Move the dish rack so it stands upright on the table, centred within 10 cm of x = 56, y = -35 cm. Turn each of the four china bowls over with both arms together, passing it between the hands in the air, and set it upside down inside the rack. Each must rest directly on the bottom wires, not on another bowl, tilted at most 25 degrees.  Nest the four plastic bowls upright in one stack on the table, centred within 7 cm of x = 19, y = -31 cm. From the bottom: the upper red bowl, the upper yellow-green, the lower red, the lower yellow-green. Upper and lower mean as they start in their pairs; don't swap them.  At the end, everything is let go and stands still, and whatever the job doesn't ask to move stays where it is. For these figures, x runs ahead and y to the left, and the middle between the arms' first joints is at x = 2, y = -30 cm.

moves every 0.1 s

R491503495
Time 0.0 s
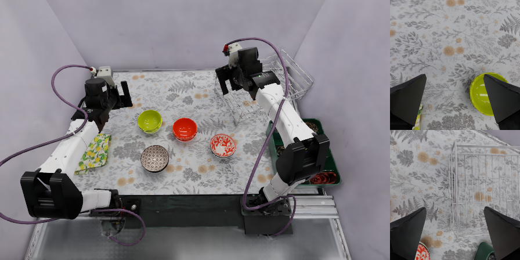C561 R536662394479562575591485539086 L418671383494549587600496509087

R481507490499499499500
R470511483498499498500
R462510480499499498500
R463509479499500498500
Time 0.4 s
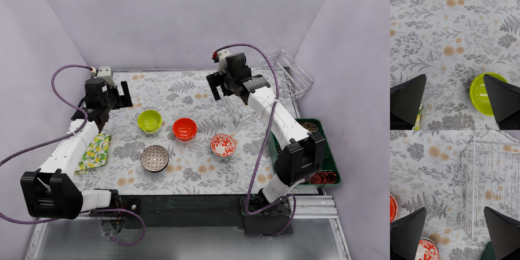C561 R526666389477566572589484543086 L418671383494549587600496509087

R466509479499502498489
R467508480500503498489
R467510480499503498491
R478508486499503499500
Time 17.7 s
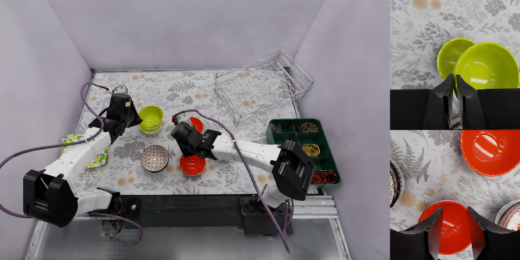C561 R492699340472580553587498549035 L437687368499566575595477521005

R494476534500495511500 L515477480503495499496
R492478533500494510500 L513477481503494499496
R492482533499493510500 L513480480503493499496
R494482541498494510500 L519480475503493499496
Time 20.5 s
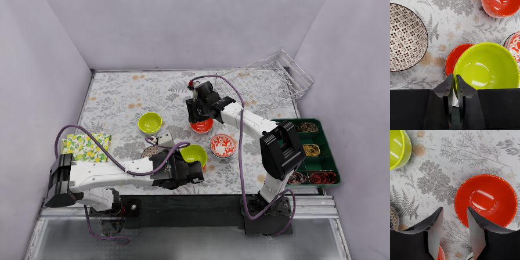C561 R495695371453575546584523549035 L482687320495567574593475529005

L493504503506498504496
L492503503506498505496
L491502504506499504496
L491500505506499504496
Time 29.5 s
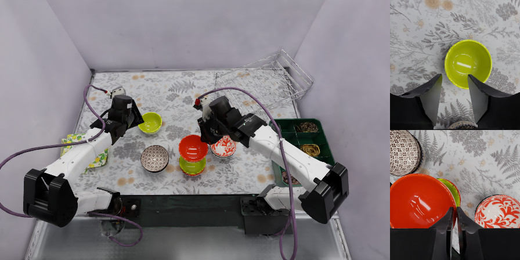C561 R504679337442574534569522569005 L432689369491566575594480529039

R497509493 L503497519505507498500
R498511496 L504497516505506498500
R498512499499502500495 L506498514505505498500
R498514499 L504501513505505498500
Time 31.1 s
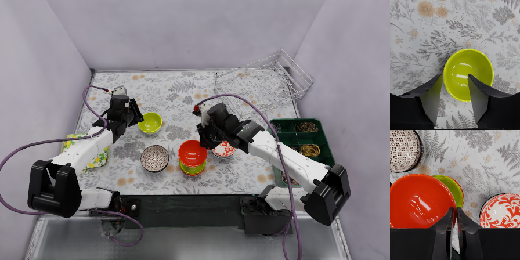C561 R503684335442574534569523569005 L432693374496563578595477522039

R500504501 L500498501
R500504500
R501503500
hold
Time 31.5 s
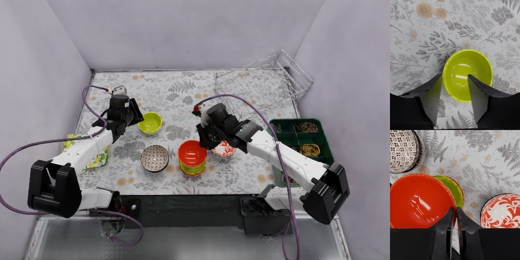C561 R503685335443575533569523568005 L432693375497562578595477522039

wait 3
R499507500502498498495 L499505500
R497513500503495497495 L497510499
R496523500505492495495 L495520498
R495526501507490494495 L494527497
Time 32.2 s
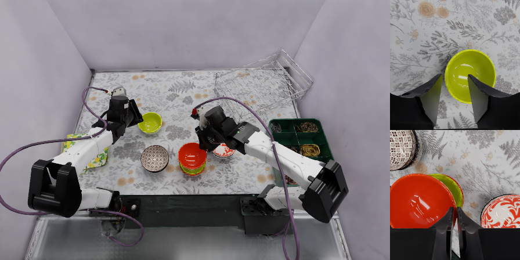C561 R503690334444577532568520570005 L431696374496563578595478523039

R496520503507491495495 L496523498
R496512504507493497495 L498518501
R497506506506495499495 L501513503503500499500
R498505504505496500495 L501513503
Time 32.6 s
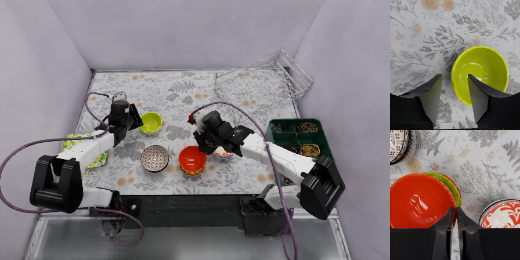C561 R502695334445578532565516574005 L429702374496563577595478523039

R498506503504497500495 L500514501
R499505502503497500495 L501510502
R498505502503497500495 L500508502
R498506502503497500495 L501508502
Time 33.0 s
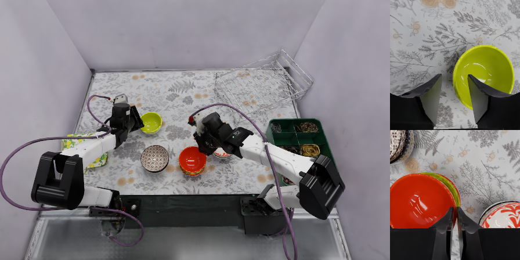C561 R502697334445577532565515574005 L429705374496563578595478523039

R498507502502497500495 L500510500
R499508502502498499495 L501511500
R499505501502498499495 L500508499
R499503501502498499495 L501505500
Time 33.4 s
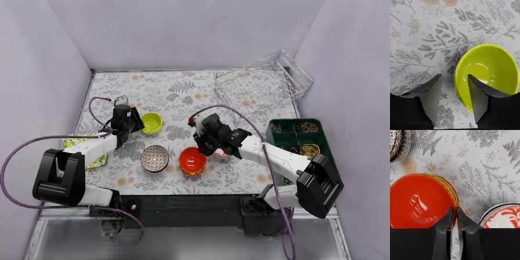C561 R502699335445577533565515574005 L429707374496563578595478523039

R499501500502497500495 L501502500
R499500500502497500495 L501502500
R499500500501497500495 L500503499
R500500500501497499495 L500503499
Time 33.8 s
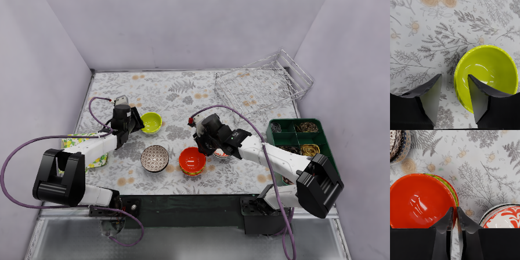C561 R502699335445577533565514575005 L429707374496562578595477523039

L500503498
L500503499
hold
hold
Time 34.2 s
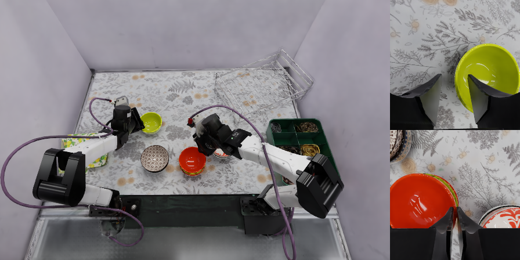C561 R502699335445576533563513576005 L429708374496562578595478523039

hold
hold
hold
R500500499499500500523 L500500499500500500460
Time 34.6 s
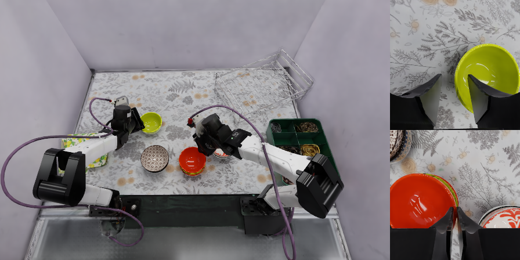C561 R502699335444576533563513576005 L429708374496562578595477523033

R500500499499500500523 L500500499500500500460
R500500499499501500521 L500500500500500500474
hold
hold
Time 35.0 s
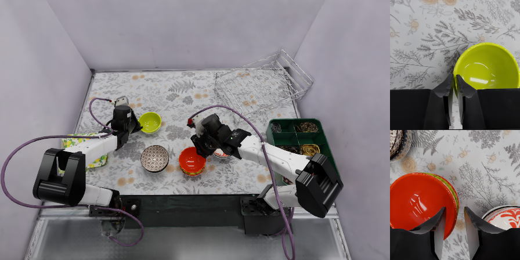C561 R502700335445577532563513577027 L430708374496562578595477523005

hold
hold
R500487500 L500489500
R500476501 L500478500
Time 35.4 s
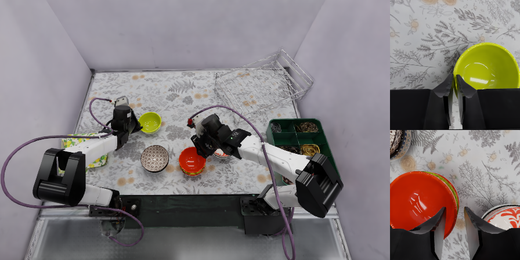C561 R502699334445578531563513577027 L429708374496562578595477523005

R507462516502503500500 L505462495
R513453531504506501500 L511447491
R521460540504508500500 L520441487
R526474541503508498500 L526445481503501499496
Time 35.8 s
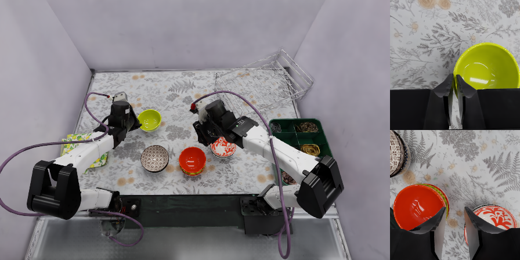C561 R504686344446575539568512572027 L433697371498562578595477521005

R525487536501506497500 L527457473
R517497524500503497500 L517473478
R516495526501503498500 L516474477499497500496
R516491530502503498500 L518472477500496500496
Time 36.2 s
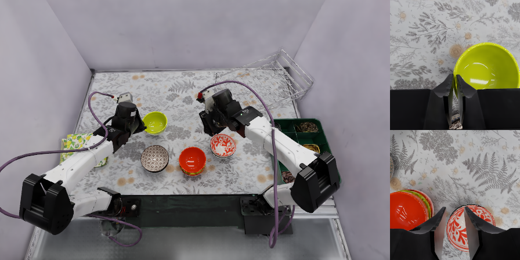C561 R510684353451576542573510567027 L440691363500564577596478519005

R518487539503504499500 L524466474502497500496
R515490533503503499500 L520467480504497499496
R515492530503503499506 L517468480504495499496
R516492530503503499506 L516471478503494499496
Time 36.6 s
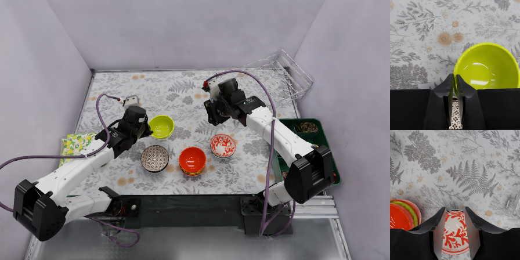C561 R515681363454576546577508563030 L449686356501564577596478516005

R518488538503504499500 L522470473502495500496
R516489533503504499500 L518471479503496499496
R516490532503504499500 L515472478503494499496
R516491531503504499500 L514474477503493499496
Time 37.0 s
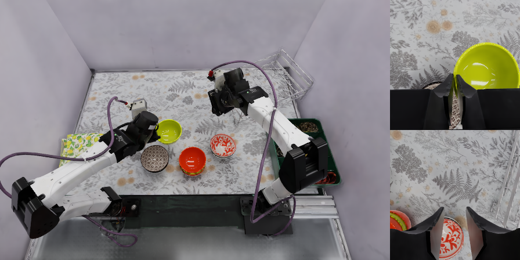C561 R520678373457575551581507558032 L457682348503565576597478515005

R520489538503505499500 L520473472504494499496
R518491532503504499500 L517476478504495499496
R517491531503504498500 L514481479503494500496
R517491531503504498500 L514484478502493501496
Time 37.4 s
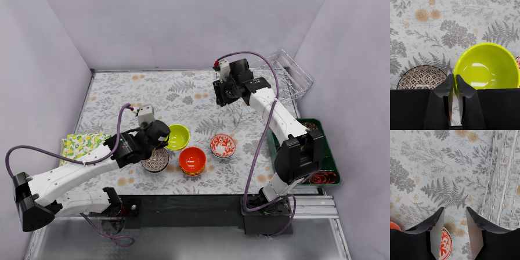C561 R524676383461574555584505554032 L466678340505564576596477514005

R520488539503505498500 L520482473503494501496
R519491533503505498500 L516483478503495500496
R520494530502505498500 L512486480504493500496
R517496525502505498500 L508488484504493501496
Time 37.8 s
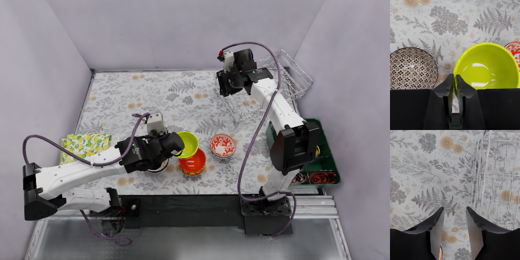C561 R529673393464573558587504549032 L474676331505565575596477513005

R517495528502505498500 L510488483505494501496
R518495527503505498500 L511488484504495501496
R517497523502504498500 L506487489505495501496
R513498515502503498500 L501486495505494501496
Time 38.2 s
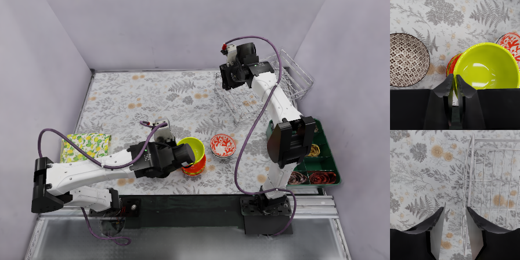C561 R532672401466572561589503546032 L479677325504566575596477514005

R511500512502503498500 L498490498506495501496
R510503510502503498500 L497493500506496501496
R509504510502503498500 L497495500506497501496
R509506512502503498500 L497497500505497502496
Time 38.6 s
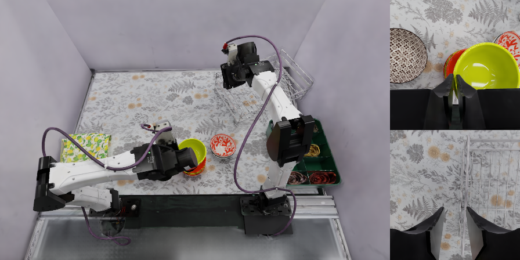C561 R533673402468572561590503544032 L481677324504566575596476516005

R509506513503503498500 L497499500505498502496
R509506514503503498500 L497502500505498503496
R509504513504503499500 L496501501505498503496
R508503511503503499500 L496499502505498503496
